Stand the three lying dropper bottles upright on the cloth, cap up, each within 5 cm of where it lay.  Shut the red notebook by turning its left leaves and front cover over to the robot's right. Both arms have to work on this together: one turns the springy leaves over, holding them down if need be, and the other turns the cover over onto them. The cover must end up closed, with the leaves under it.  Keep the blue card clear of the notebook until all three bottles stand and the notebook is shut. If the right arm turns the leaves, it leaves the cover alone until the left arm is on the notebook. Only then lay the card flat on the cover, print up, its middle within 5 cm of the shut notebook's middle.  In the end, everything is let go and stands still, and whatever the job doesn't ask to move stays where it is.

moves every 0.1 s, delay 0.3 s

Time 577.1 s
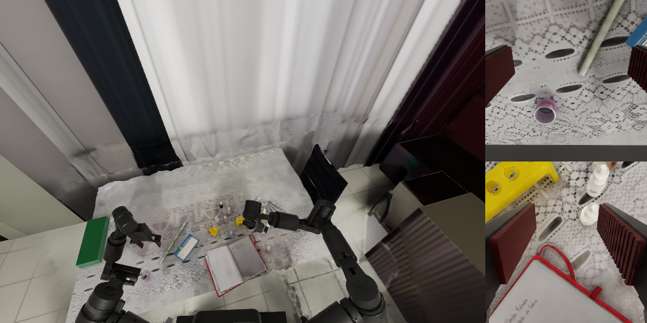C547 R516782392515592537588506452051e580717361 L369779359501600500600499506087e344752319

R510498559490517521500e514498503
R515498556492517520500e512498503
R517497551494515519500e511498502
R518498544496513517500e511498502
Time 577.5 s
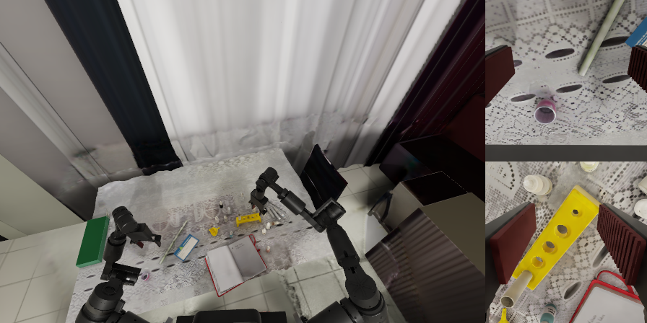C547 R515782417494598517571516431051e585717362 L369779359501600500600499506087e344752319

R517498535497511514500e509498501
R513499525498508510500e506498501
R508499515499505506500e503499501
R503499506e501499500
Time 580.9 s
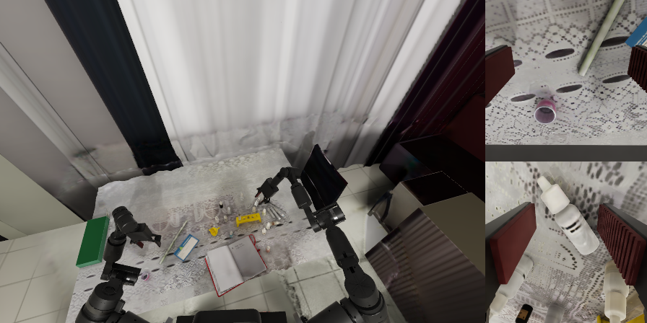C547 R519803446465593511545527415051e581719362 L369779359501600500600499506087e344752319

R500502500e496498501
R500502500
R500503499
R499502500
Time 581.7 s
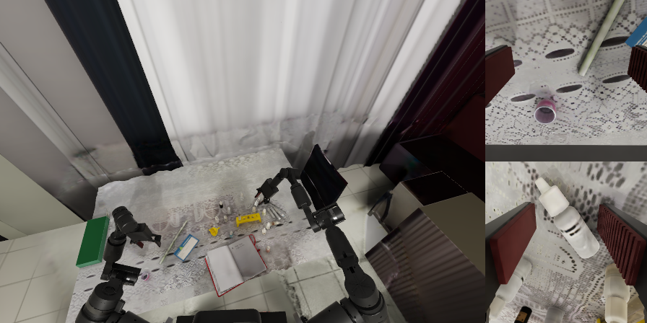C547 R519804446465593511545527415051e581719362 L369779359501600500600499506087e344752319

R501498499
hold
hold
hold
hold
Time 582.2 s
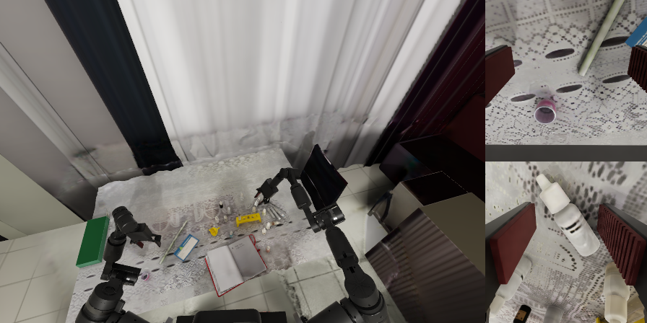C547 R518804446465593511546528415051e581719361 L369779359501600500600499506087e344752319

R500500500500500500460
R501500500500500500460
R500501500500500500471
R500501500500500500491
R500501500500500500494
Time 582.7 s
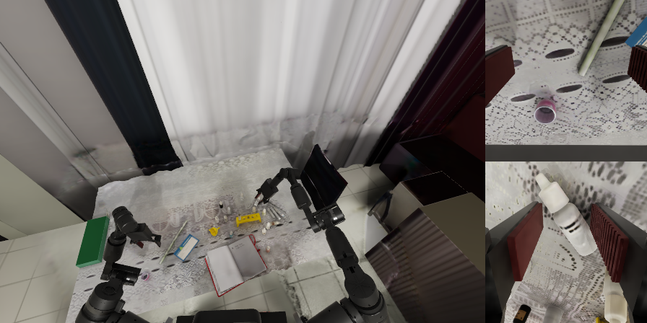C547 R518804446464593511546528415030e581719361 L369779359501600500600499506087e344752319

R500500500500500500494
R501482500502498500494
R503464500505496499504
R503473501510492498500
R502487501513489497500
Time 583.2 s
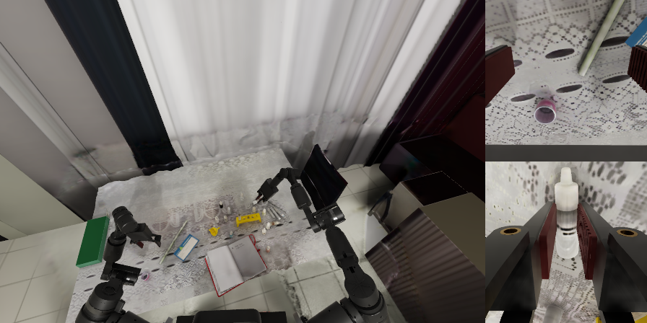C547 R518803445464593511546528416017e582720361 L369779359501600500600499506087e344752319

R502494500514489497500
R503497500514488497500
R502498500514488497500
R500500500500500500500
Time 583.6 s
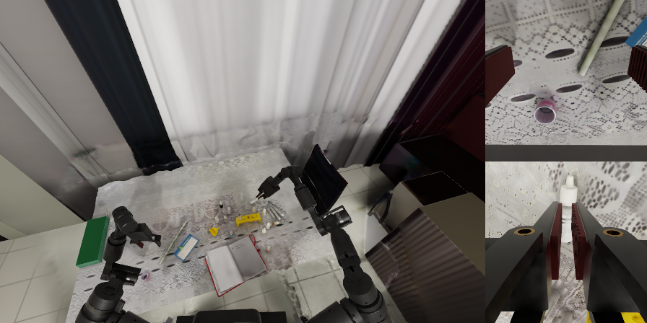C547 R519792446465591521556538426008e591725360 L369779359501600500600499506087e344752319

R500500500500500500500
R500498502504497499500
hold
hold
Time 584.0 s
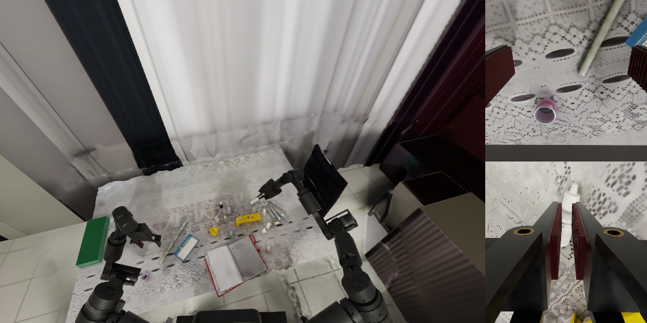C547 R519792446464589528563545437008e598729357 L369779359501600500600499506087e344752319

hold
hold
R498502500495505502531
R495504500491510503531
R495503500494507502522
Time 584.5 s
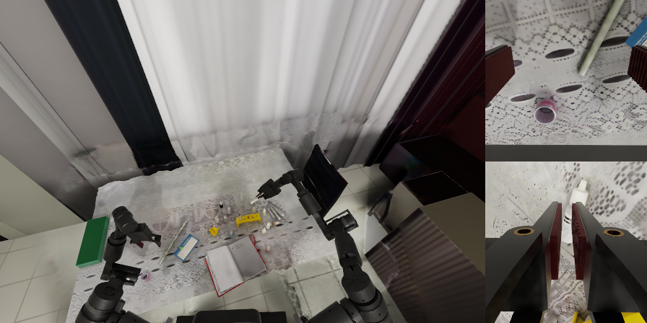C547 R518791446463588529564546439008e598730357 L369779359501600500600499506087e344752319

R494502499495506502500
R495503499493508502500
R495504499494507502500
R494502500495507502500
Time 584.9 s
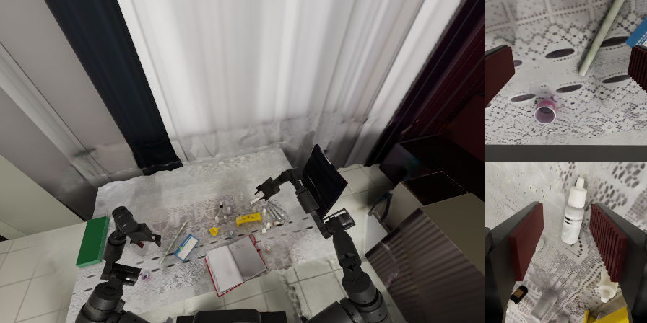C547 R518792446464590525557542429039e594728358 L369779359501600500600499506087e344752319

R495502499494507502500
R495502499494506502500
R496501500495505502500
R496501500496505502500
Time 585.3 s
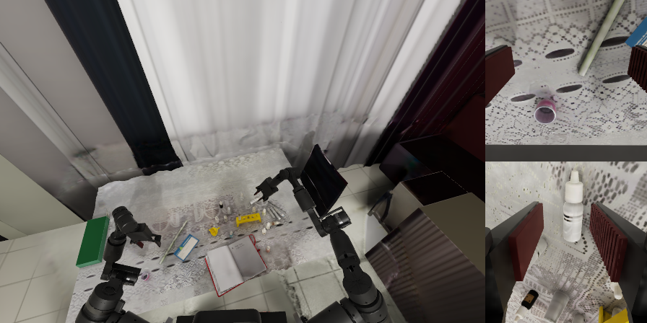C547 R516794446465591521547537420039e589726359 L369779359501600500600499506087e344752319

R496502500496505502500
R497502499497504501500
R497501499497504501500
R497501500497503501500
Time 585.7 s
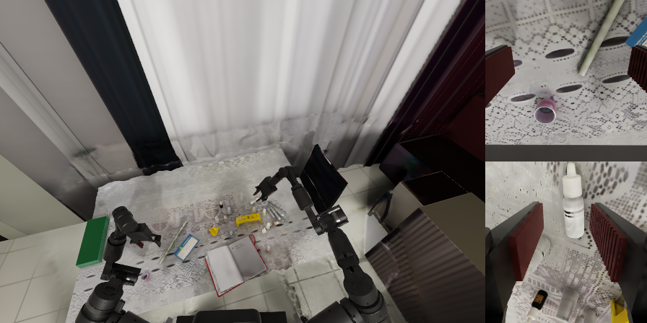C547 R515795446464592517540532414039e585723360 L369779359501600500600499506087e344752319

R497501500497503501500
R498500500498503501500
R498501500498503501500
R497501500497503501500
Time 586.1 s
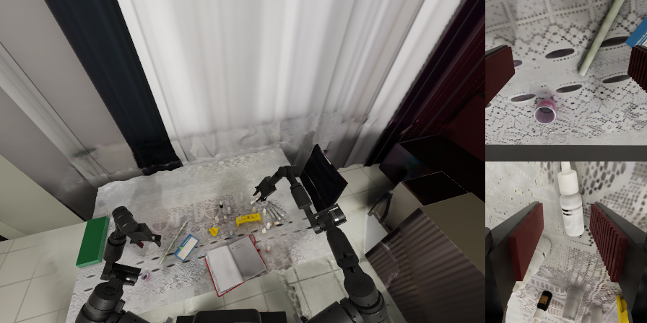C547 R514796446464592515534528410039e583721361 L369779359501600500600499506087e344752319

R497501499497503501500
R497501500497503501500
R497501500497503501500
R496500500497504501500
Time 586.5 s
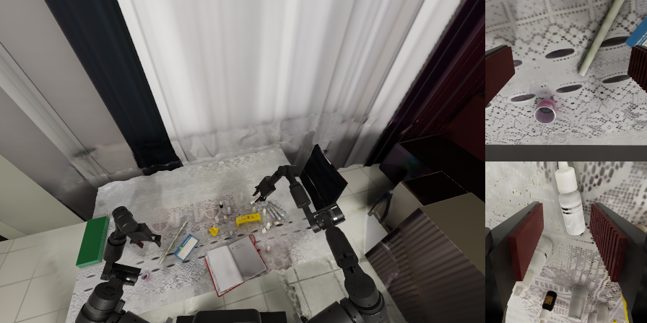C547 R513796445463592513530525408039e581719361 L369779359501600500600499506087e344752319

R497501499497504501500
R498500500
hold
hold
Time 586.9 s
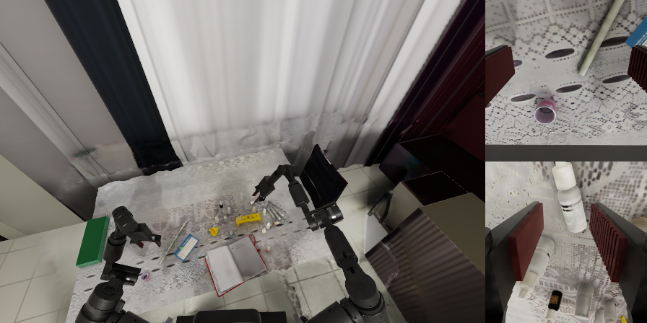C547 R513797445463592510525521405039e578716362 L369779359501600500600499506087e344752319

hold
hold
R499501500
R499502500
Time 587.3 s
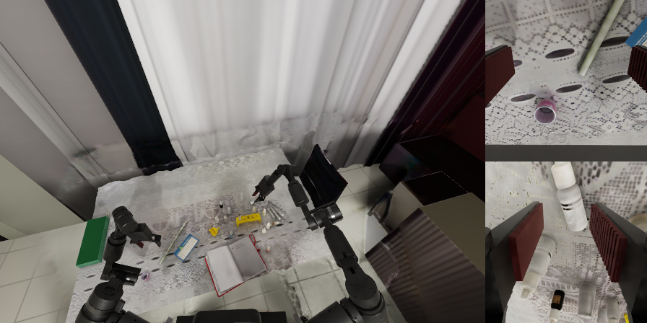C547 R512797445463592510523520405039e577715362 L369779359501600500600499506087e344752319

R498503499
R498502499
R499502500
R499502500
R499502500
R498502500
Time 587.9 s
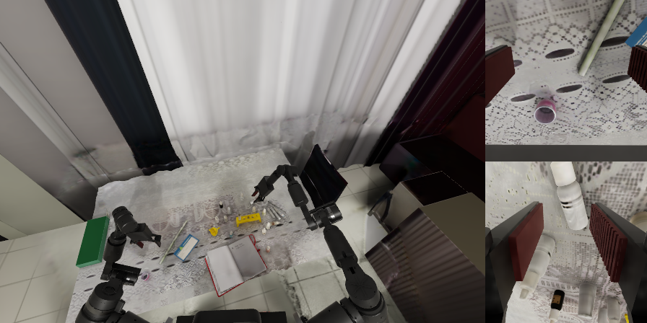C547 R511797445462592510523520405039e577715362 L369779359501600500600499506087e344752319

R499503500
R500502500
R500502500
R500503500
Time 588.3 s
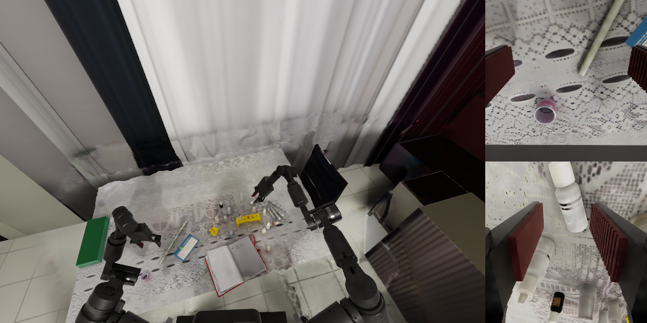C547 R511798445462592510523520405039e576715362 L369779359501600500600499506087e344752319

R500503500
R500503500
R500502500
R499502500
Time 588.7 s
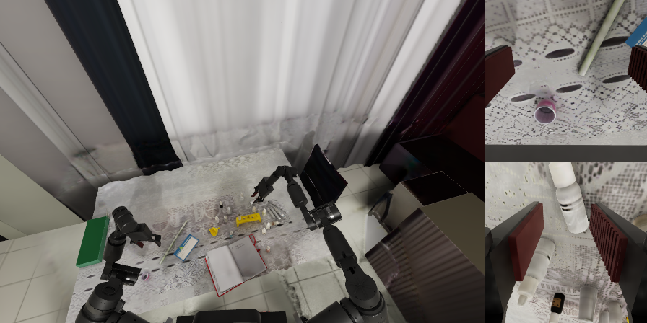C547 R511799445462592510523520405039e576715362 L369779359501600500600499506087e344752319

hold
R500501500e502504499
R500502500e502504499
R500503500
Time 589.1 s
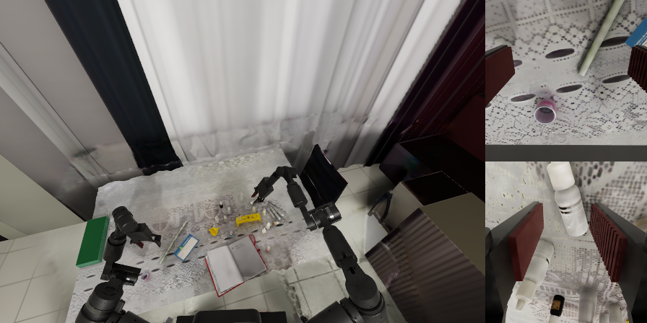C547 R511800445462592510523520405039e576716362 L369779359501600500600499506087e344752319

R500503499
R500502499
R500503500
R500503500
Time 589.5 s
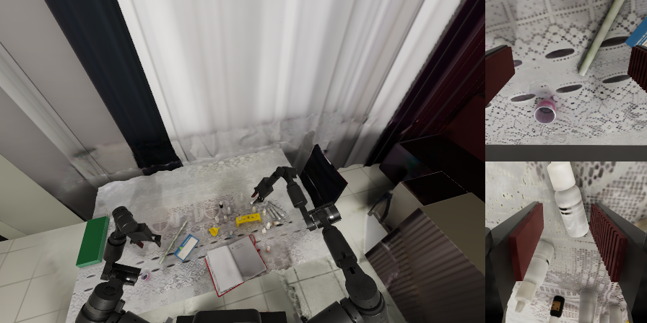C547 R511801445462592510523520405039e575716362 L369779359501600500600499506087e344752319

R499502500
hold
R500502500
R500502500
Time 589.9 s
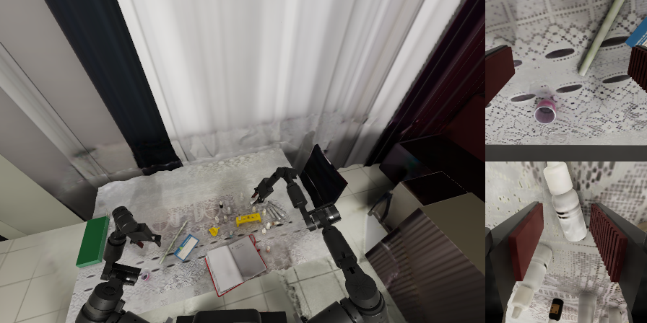C547 R511802445462592510523520405039e575716362 L369779359501600500600499506087e344752319

R500502500
R500503500
R500503500
R500503500
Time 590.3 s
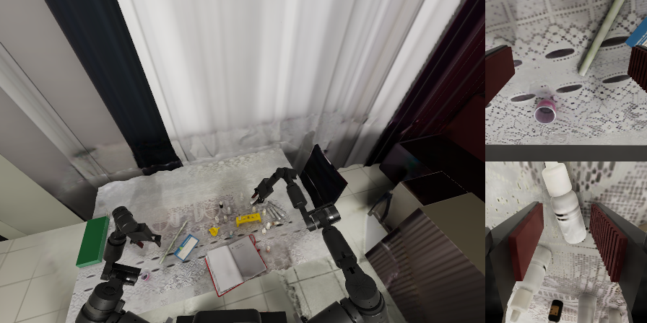C547 R511803445462592510523520405039e575716362 L369779359501600500600499506087e344752319

R500502500
R500502500
hold
R500502500
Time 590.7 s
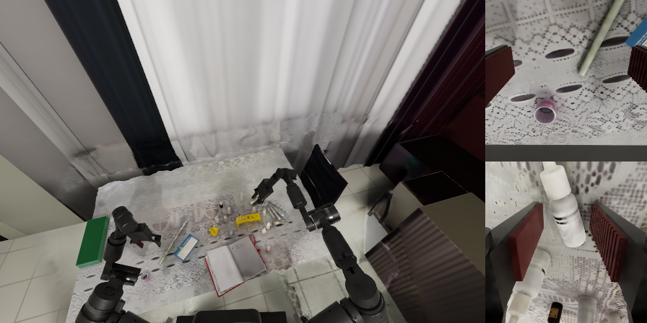C547 R511804445462592510523520405039e575716361 L369779359501600500600499506087e344752319

R500503500
R500500500
R500500500
hold
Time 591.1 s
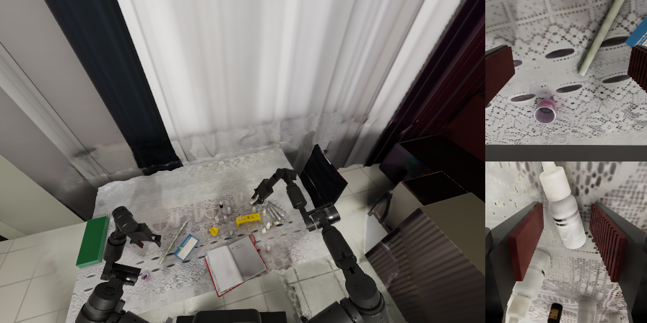C547 R511804445462592510523520405039e575716361 L369779359501600500600499506087e344752319

R500500499
R501499499
hold
hold
R500500500500500500471
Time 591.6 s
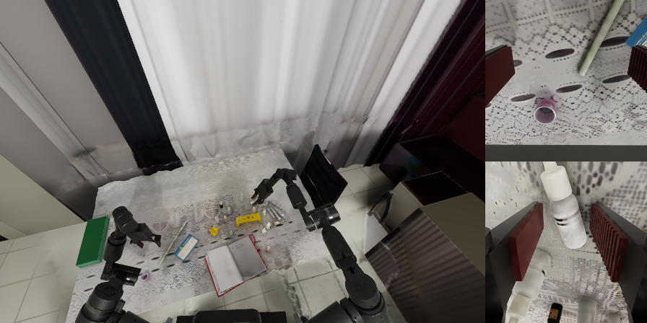C547 R511804446462592510523520405039e575717361 L369779359501600500600499506087e344752319

R500500500500500500471
R500500500500500500480
R500499500500500500495
R500499500500500500494
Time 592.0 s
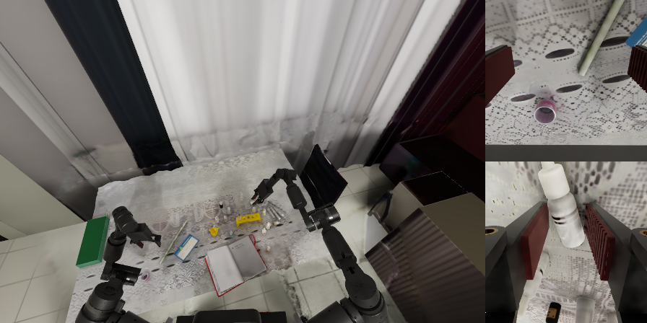C547 R511804445462592510524520405023e575717361 L369779359501600500600499506087e344752319

R500500500500500500494
R500500500500500500504
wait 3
R499493500
R500486500
R502478501504496499500
R504472501508493498500
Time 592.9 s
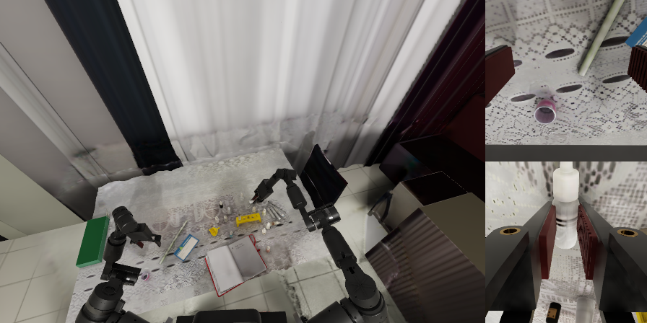C547 R511804445462592510524520405017e576717361 L369779359501600500600499506087e344752319

R503480502511490497500
R504494501513488496500
R504499500514487496500
R504499500514487496500
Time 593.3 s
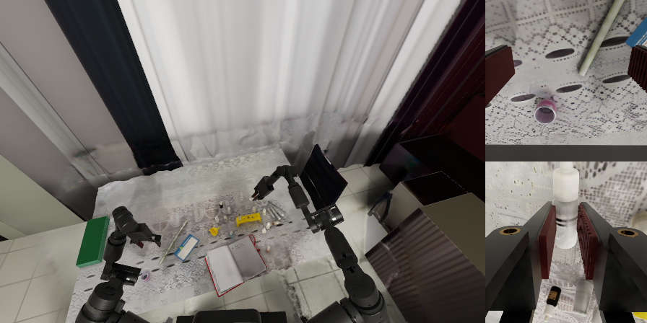C547 R511794445463592515530527408017e581721361 L369779359501600500600499506087e344752319

R505499500514487496500
R504499501513488497500
R504500501513488497500
R504500500513488496500
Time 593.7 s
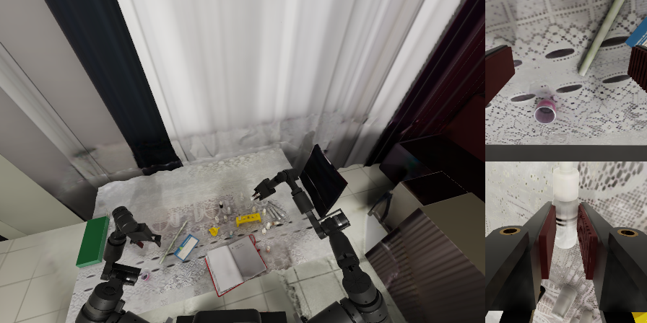C547 R512793446463589526548542423017e590729358 L369779359501600500600499506087e344752319

R504501500514488496500
R503500501514488496500
R504501500513488496500
R504501500513487497500
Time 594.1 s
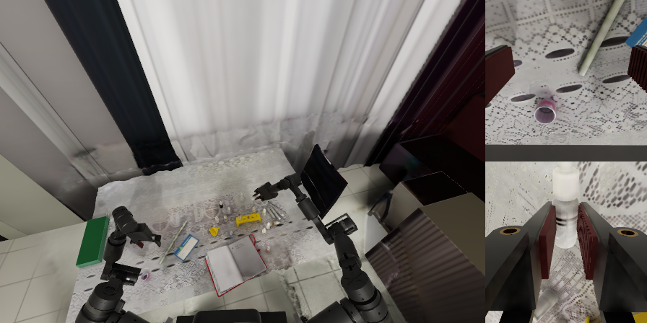C547 R513792446461584537562554443017e600735354 L369779359501600500600499506087e344752319

R504501500513488497500
R504501500513489496500
R503501500513488496500
R504501501513488497500
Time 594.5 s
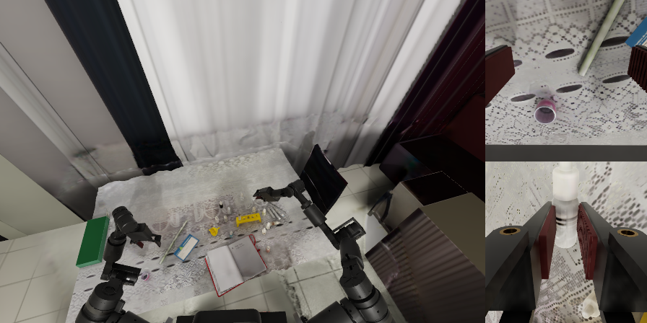C547 R514792447457577546573560468017e609739349 L369779359501600500600499506087e344752319

R504501501513488497500
R504501500513488496500
R504501500513488497500
R503501500513488497500
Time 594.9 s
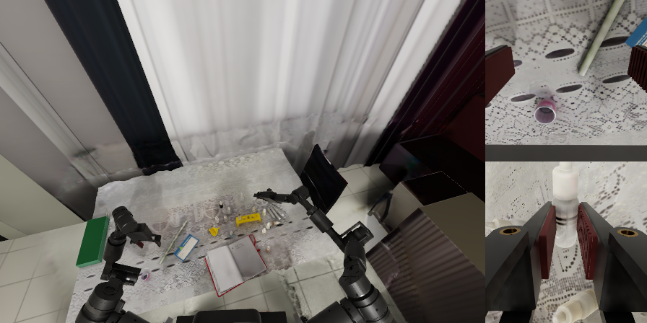C547 R515791447451569553580560496017e618741345 L369779359501600500600499506087e344752319

R504501500512489497500
R503501500512488497500
R503501500513488497500
R504502500512489497500
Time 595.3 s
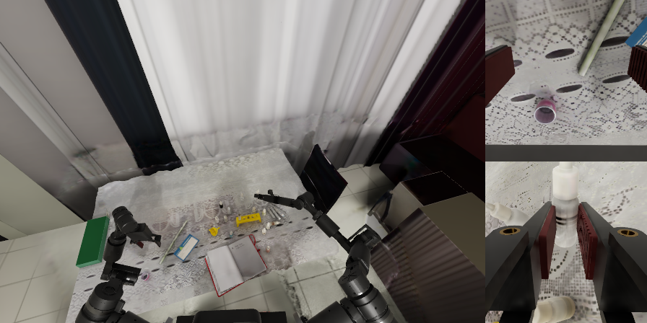C547 R516791448443560556581554523017e625742341 L369779359501600500600499506087e344752319

R504502500512489497500
R504501501512489498500
R503501501512489498500
R502501500511489499500
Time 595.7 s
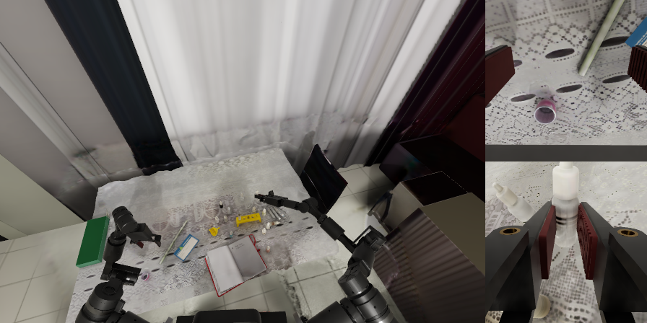C547 R516791447435552556576542549017e630742338 L369779359501600500600499506087e344752319

R503501500511489498500
R502500500511489498500
R502500501512489498500
R502500501512489498500
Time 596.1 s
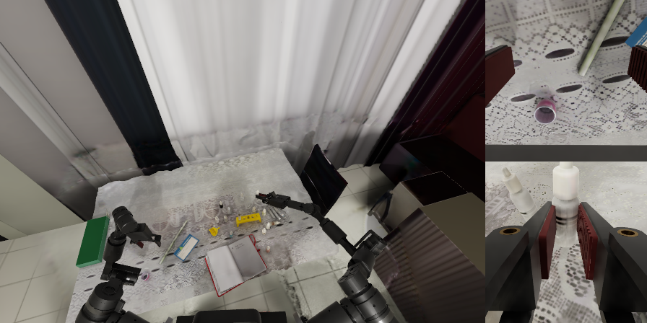C547 R518791448427544553566525570017e630746334 L369779359501600500600499506087e344752319

R502500500511489499500
R501499501512488498500
R500499501506494499500
R501499502
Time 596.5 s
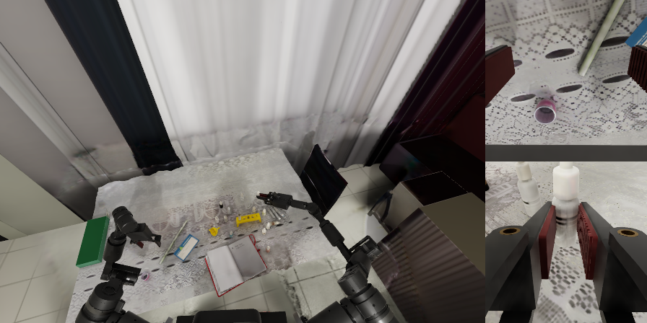C547 R519791448420537547553507585017e625751332 L369779359501600500600499506087e344752319

hold
hold
hold
R500506500e493504499
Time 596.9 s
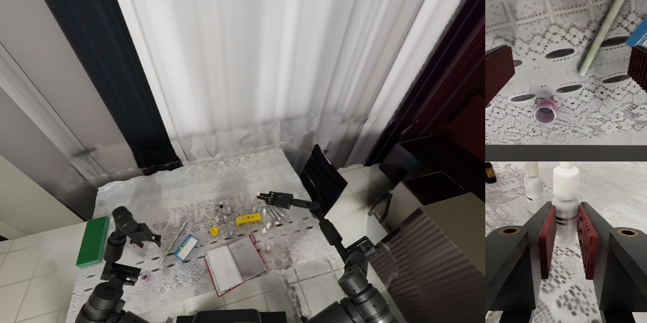C547 R519791448417535543546499589017e621753333 L369779359501600500600499506087e344752319

R500519500e483511496
R499522499e481512495
R499512499e490507497
R500503500
hold
